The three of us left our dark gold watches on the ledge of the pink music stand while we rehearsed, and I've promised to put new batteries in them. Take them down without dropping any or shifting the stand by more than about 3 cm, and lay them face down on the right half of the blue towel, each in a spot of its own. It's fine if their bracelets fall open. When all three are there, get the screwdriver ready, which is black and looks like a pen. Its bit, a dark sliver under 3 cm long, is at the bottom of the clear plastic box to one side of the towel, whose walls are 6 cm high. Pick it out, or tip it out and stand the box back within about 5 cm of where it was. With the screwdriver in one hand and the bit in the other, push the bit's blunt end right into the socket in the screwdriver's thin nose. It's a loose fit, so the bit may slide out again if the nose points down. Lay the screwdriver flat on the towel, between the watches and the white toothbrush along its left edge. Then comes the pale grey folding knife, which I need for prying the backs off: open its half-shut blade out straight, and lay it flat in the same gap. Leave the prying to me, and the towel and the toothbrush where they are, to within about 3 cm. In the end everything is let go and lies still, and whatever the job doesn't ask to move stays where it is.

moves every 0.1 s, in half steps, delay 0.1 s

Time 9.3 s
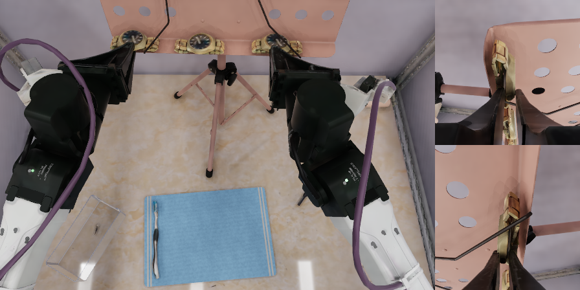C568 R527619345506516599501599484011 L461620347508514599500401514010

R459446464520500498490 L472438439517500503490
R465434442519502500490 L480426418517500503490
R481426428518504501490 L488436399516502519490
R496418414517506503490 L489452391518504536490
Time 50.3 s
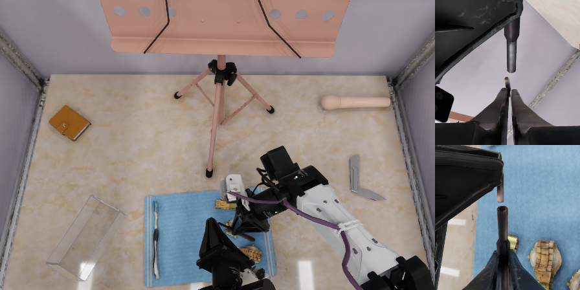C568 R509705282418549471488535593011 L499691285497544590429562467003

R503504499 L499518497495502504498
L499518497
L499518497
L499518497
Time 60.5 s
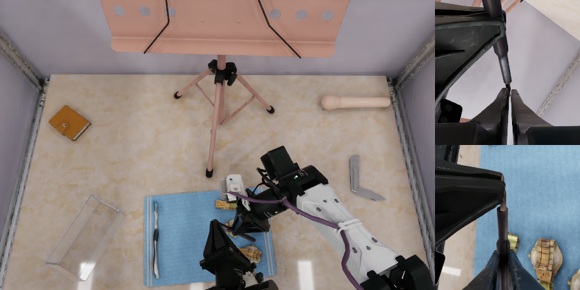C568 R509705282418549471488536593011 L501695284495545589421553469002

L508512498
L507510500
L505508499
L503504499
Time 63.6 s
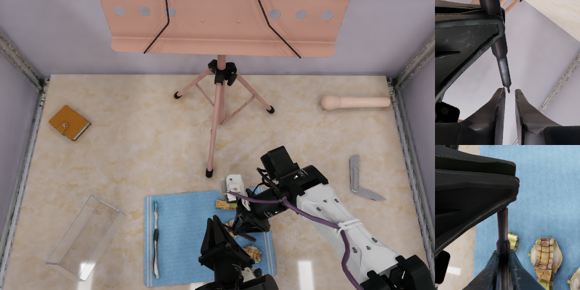C568 R509706282418550471489536593011 L500695286495545589421553468010

L500500500500500500490
L500500500500500500490
hold
hold
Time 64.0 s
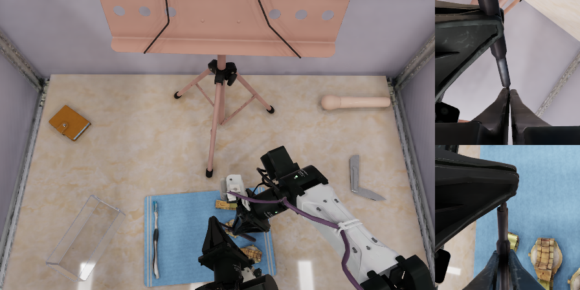C568 R509706282418550471489536593011 L500695286495545589421553468001

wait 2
L503502499
L504504498
L505504499
L507506497
L507506497
L505506499
L505506499
L507506497
L505506499
L505506499
L505506499
L505506499
L504504500
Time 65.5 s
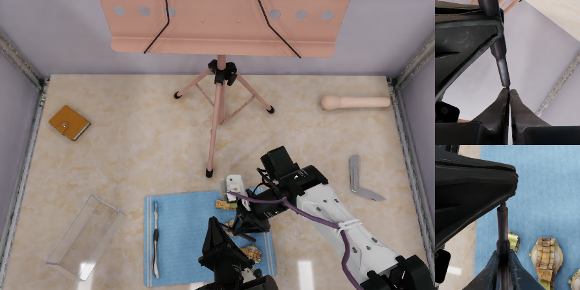C568 R509706281418550471489536593011 L500695286494545589421553468001

L506504501
L506504501
L506504501
L504504500
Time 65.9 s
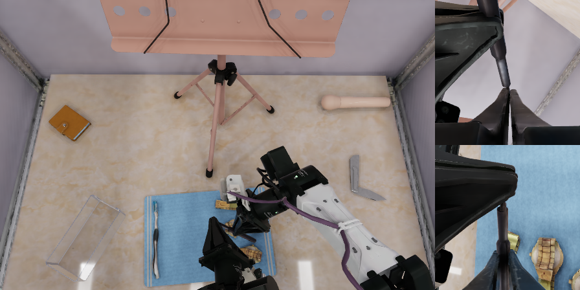C568 R509706281418550471489536593011 L500695286493544590421553468001

L504504500
L504504500
L504502500
L504502500
L504502500
L504502500
L504502500
L503502499
L503502499
L503502499
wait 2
L502502501498502499514
L500502500498502499512
L500500500498502499509
L491490504
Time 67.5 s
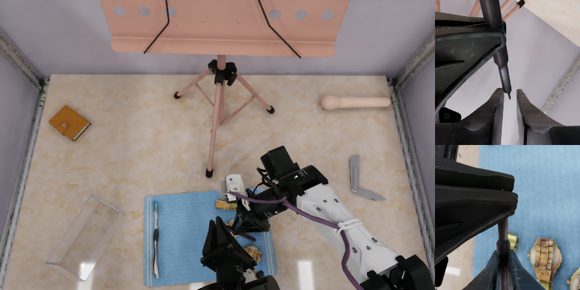C568 R509705282418549471488535593011 L502697285497548588422553468012

R502502497 L482478499509494505500
R503502495 L476470493510494506500
R503502495 L469452479510494506500
R503502495 L460434466510494506500
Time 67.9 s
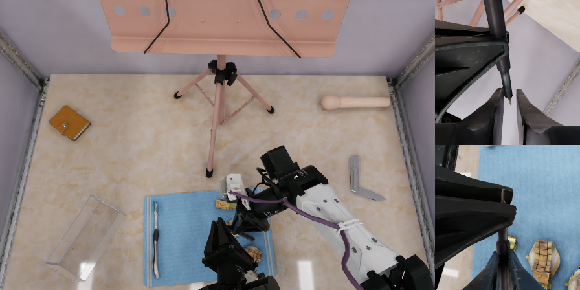C568 R508705282418549471488535593011 L503697285498550587422553468012

R504502498 L438416456505486499500
R504502500 L421400450502480489500
R499504502498510492490 L394414466486458466500
R492506502498518487490 L376442481471442447500
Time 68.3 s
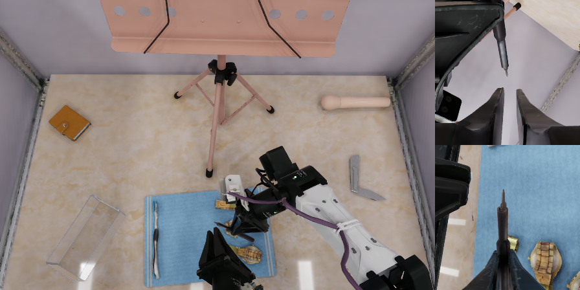C568 R508705281418549471488535593011 L499691278498552585424555465012

R470510503501542475490 L360474492456430434500
R452508506507562465490 L349496498450424428500
R432500520515582455490 L350502493451424419500
R421496541520598451490 L358504487453426411500
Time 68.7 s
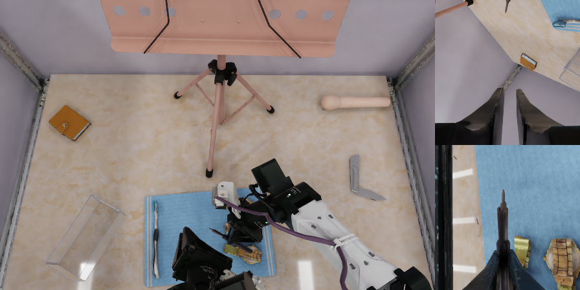C568 R505709276422559478506541591011 L483687278495571570460563434012

R421510557516612447490 L363512483458428407500
R426526560511620443490 L369520481461430406500
R431534564505624442490 L379524483469434404500
R428538569504624444490 L392522486478438398500
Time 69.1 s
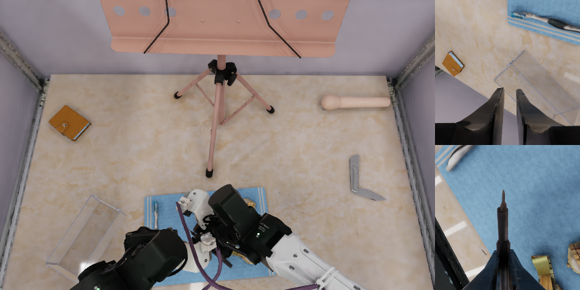C568 R492712275439579508550530581011 L460687279508583555519553417012

R439552559496624441490 L400518491489442395500
R451562543489622437490 L409510496497448393500
R469566532486606442490 L432506501504460404500
R487566522485592447490 L451502501508470414500
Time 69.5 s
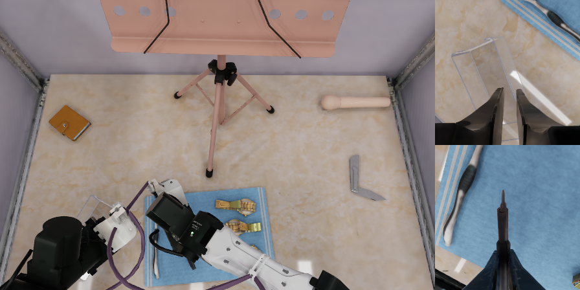C568 R475720280470593524588517545011 L438690278527577557570525433012

R517564510486566457490 L481500500509486435500
R531558507487544467490 L496496500508496451500
R535542505494526475490 L510492499508502472500
R528526512500516484490 L513496498506504483500
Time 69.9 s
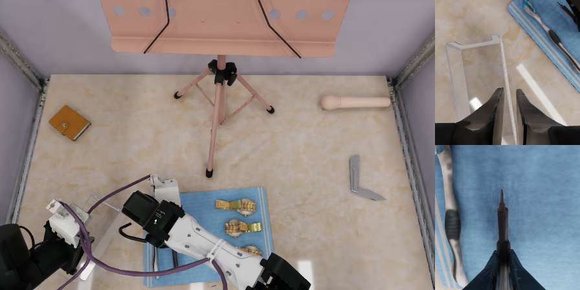C568 R472731279494598517599503517011 L431691279542565564583502444012

R515516521507510492490 L509502496502502492500
R509510524509508496490 L501506494
R509510524509506496490 L497508493
R507510523509506496490 L496510495
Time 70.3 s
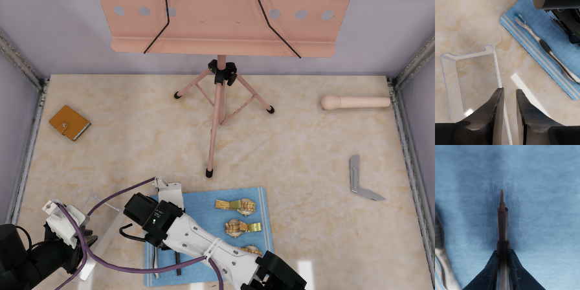C568 R474734278498599514599500514011 L433689279547561564581499441012

R508508521509504496490 L496508495
R508510521510504495490 L498504496
R508510521510504495490
R509510524509504496490
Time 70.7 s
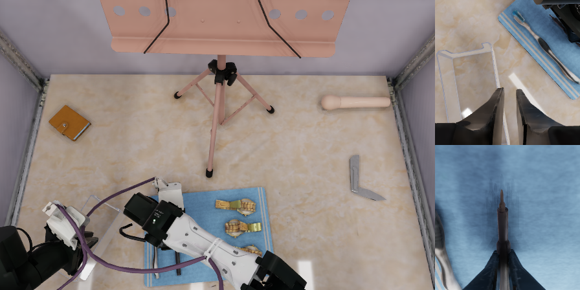C568 R474734278498599514599500514011 L433690278547561564581498442012

R508508521509504496490
R507508519508504495490
R509508512506504494490
R506506506505502496490
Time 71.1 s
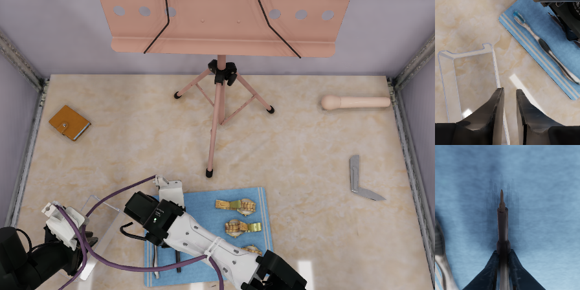C568 R474734280498599517599500513011 L433690278547561564581499442012

R506506506
R506506506
R506506506
R506506506
R506506506
R506506506
R506506506
R506506506503500495514
R506506506502500497514
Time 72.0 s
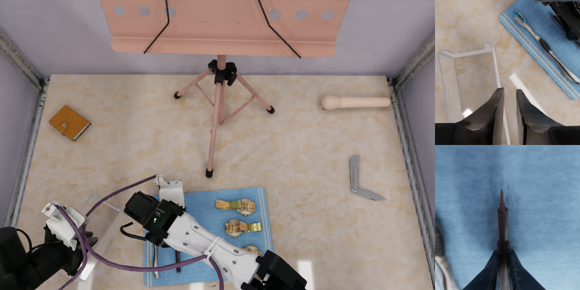C568 R474734280498599517599500512011 L433690278546561564582499442012

R506506506502500497513
R506506501
R507506500
R507506500
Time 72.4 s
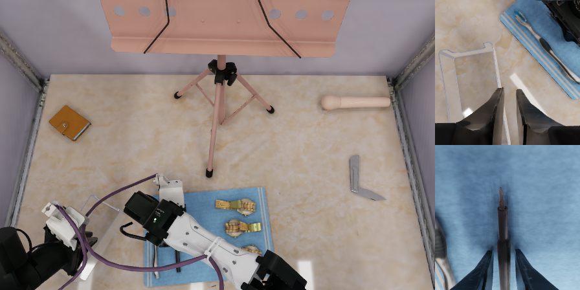C568 R474734281498598518599500511024 L433690278546561564582499442012

R507506500
R507506500
R505506499
R505494499
R505480499
R505442499
R504404498
R529386506497500501522
R556382513497502505522
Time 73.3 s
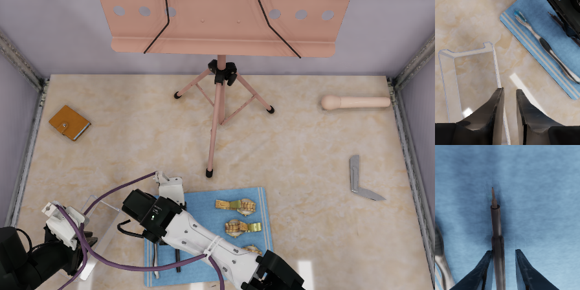C568 R475730283502598520599496511027 L433690278546561564582499442012

R608412523493504503515
R640416535495506509500
R646414548498506515500
R631416558504504524500
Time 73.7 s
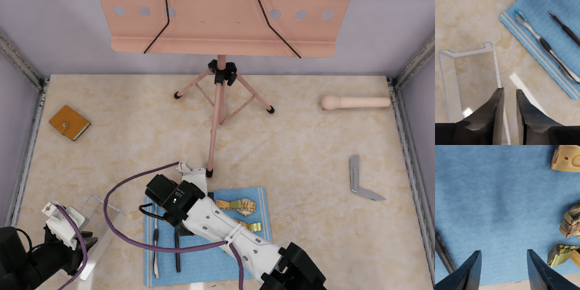C568 R494725287511598514599488505046 L433690278546561564582499442012

R614426559507502527500
R611440553505498526500
R610446550503498525500
R611446553504496524500
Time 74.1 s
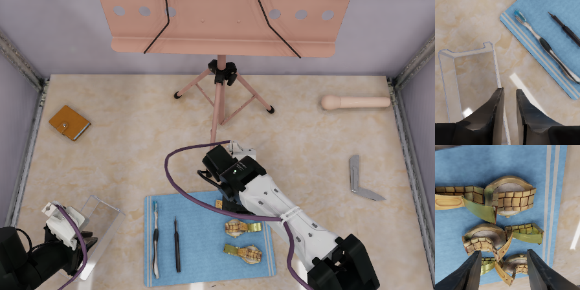C568 R521721297512598513599489496046 L433690278546561564582499442012

R612444554506496525500
R616444556507496523500
R617444554508496521500
R615444553511494521500
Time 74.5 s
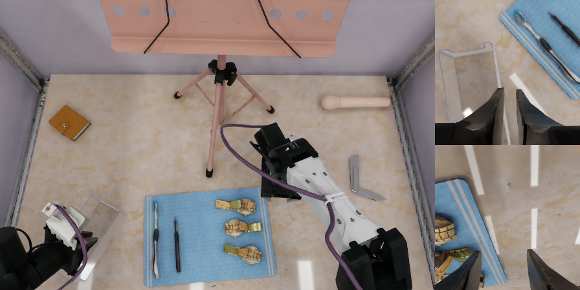C568 R545720306511599510599490490046 L433690278546561564582499442012

R613444557512494519500
R613442564514492520500
R614440571515492518500
R616450570511492516500
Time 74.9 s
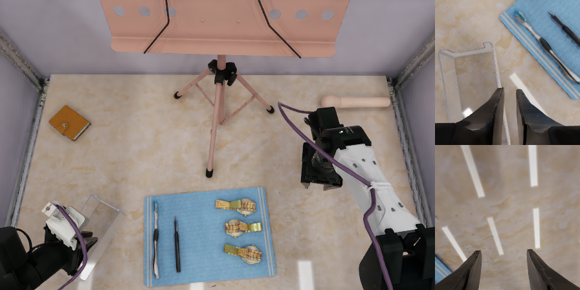C568 R569717315510599511598492485046 L433690278546561564582499442012

R618466560505492515500
R617474554502494515500
R591482543502492515500
R564488537505492515500
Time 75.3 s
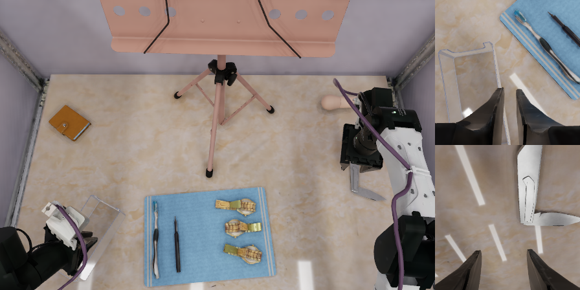C568 R594715325511599513598492480046 L433690278546561564582499442012

R519496519505488515500
R484496511507486516500
R467486513510488515500
R465482512510490515500
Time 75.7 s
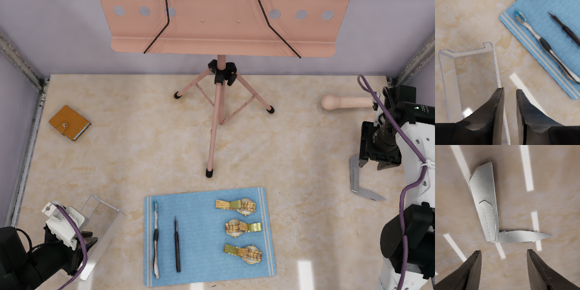C568 R604719327511599510598491480046 L433690278546561564582499442012

R466478514512492514500
R466478517512492514500
R466478517512492514500
R466474517512492514500
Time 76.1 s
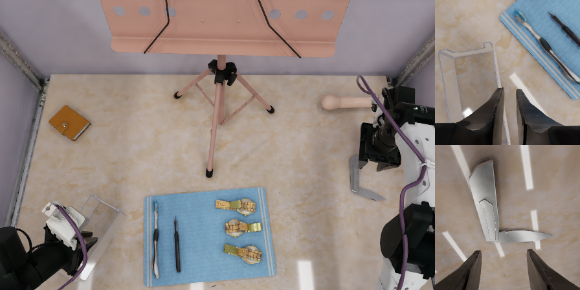C568 R604719326510599510598492481046 L433690278546561564582499442012

R469476516512492512500
R475476515511494509500
R481476512510496506500
R490476508510498503500
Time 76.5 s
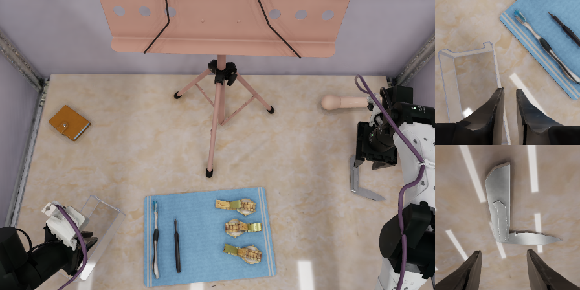C568 R601719328505599512599497483046 L433690278546561564582499442012

R500476504506500501500
R503482502
R504492500
R505498499
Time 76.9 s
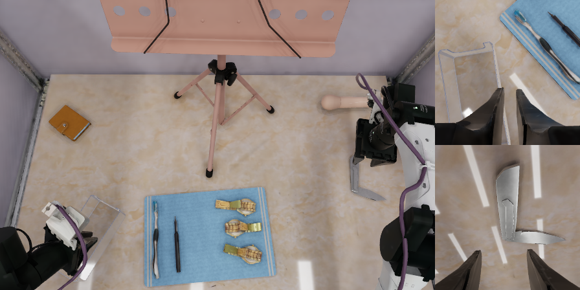C568 R599717329503599515599499484046 L433690278546561564582499442012

R505500499
R505500499
R505500499
R504500498
R504500498
R504502498
R502502497
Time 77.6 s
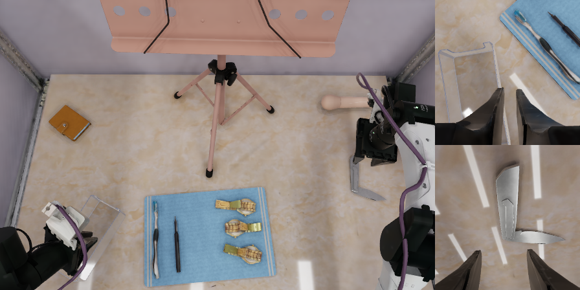C568 R599716329503599516599499484046 L433690278546561564582499442012

hold
R499506497
R499506497
R499506497
R502516501
R502526504
R504542509
R503556514
R506570518
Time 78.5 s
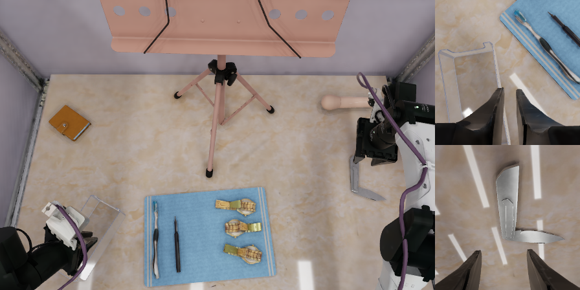C568 R599716329503599516599499484046 L433690278546561564582499442012

R507584516496498502500
R506592513495498501500
R508590514495498501500
R508584514
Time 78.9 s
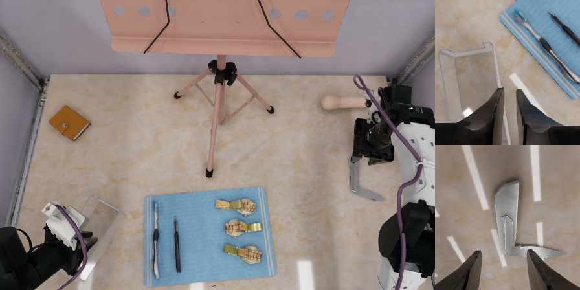C568 R600722331504599516599499485046 L433690278546561564582499442012

R507578516
R505570510
R504562505
R502558501
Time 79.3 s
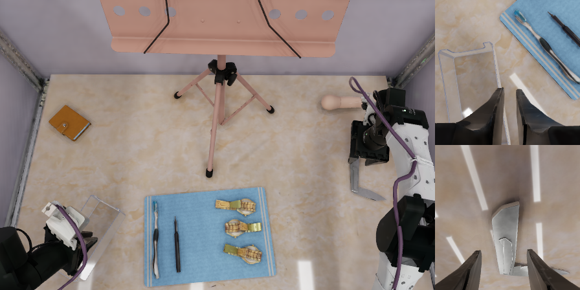C568 R601728333504599516599499485046 L433690278546561564582499442012

R503558499
R501552498
R501550498
R500546496
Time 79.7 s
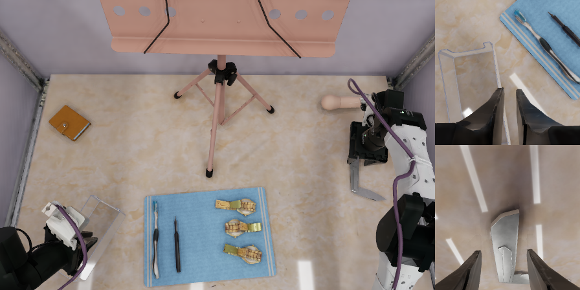C568 R601730334504598517599499485046 L433690278546561564582499442012

R500544496
R500542496495498501500
R500542496495498501500
R500538493495498501500
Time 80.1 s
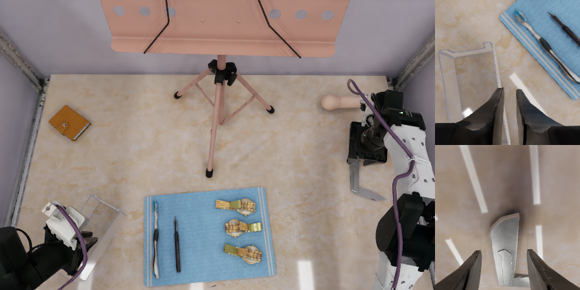C568 R601732334504598517599499485046 L433690278546561564582499442012

R499526495
R500508500
R500504500
R500504500
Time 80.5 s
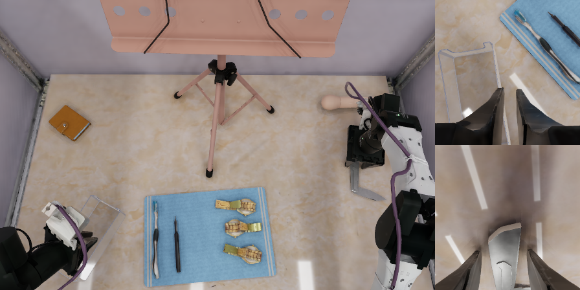C568 R601735333503599515599499486046 L433690278546561564582499442012

R500504500500500500468
R500504500500500500468
R500504500500500500477
R498504499500500500489
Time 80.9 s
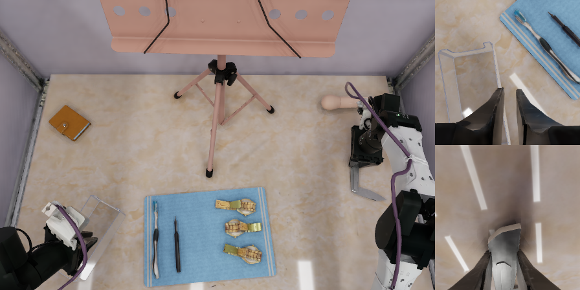C568 R601735333503599515599499486025 L433690278546561564582499442012

R498504499500500500489
R498504499500500500489
R498504499
R498504499
R498504499
R498504499
R498504499
R498504499
R498504499
R498504499
R498492499 L514502499495498492516
R498480499 L530504497492496486516
R493446496499502502490 L572510492480488467511
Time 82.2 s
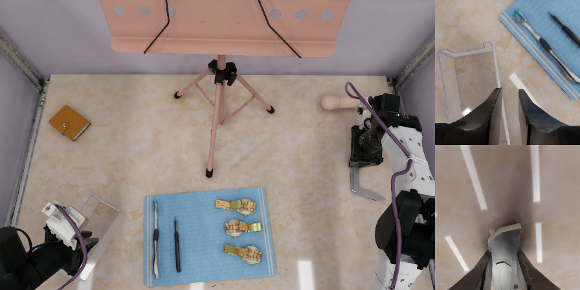C568 R601735333503599515599499486025 L433691278547561564582498443021

R485412493498504503490 L608514491471480452500
R447404475495516509490 L641514492458472437500
R410408460496528514490 L652508496452462429500
R368426432490540520490 L658504505444454422500
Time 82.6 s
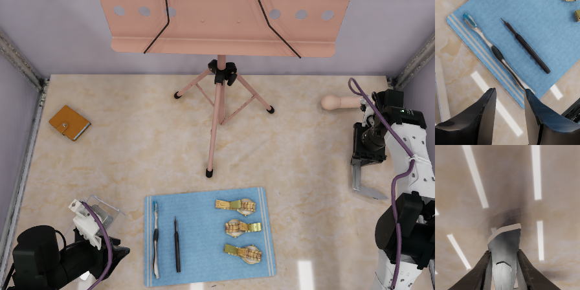C568 R600731333502599514599500483025 L451696273559561553579471446027

R335420421492546525490 L662502511437452418500
R327408430497552524490 L665498518430452418500
R332408438500556523490 L670490521427452416500
R340416443498560522490 L671482526430456418500
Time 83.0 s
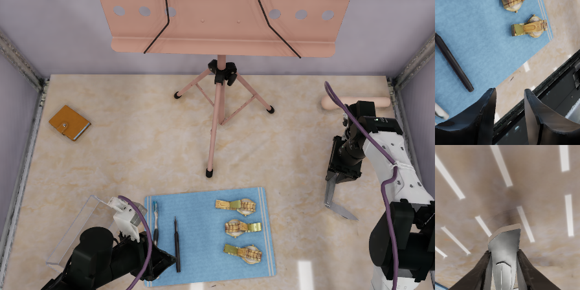C568 R578728319495600503594506466025 L476703269571558540569432476027

R342426444497562521490 L668478527434460420500
R340434440491562518490 L638472542457466436500
R339434438488562516490 L612466551479474450500
R341432439486560515490 L576458555498478464500
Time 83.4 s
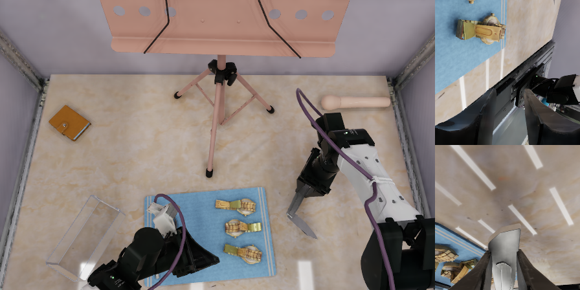C568 R555723309489599499583509444025 L499710268580552530550415514027

R348432438485560514490 L558450554509484473500
R371436443486556512490 L542444546513488478500
R391438448486550512490 L529448536515492483500
R423442461489542510490 L520458529512494488500
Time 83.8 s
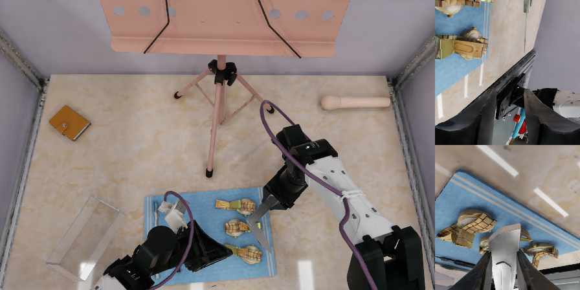C568 R533721300484599494568507427025 L506709272582546533541411520027

R447446472493532508490 L516464524511494490500
R469448481497522505490 L514466523510494492500
R482450484500516504490 L515468521511494493500
R488452486500510504490 L513472517510496495500
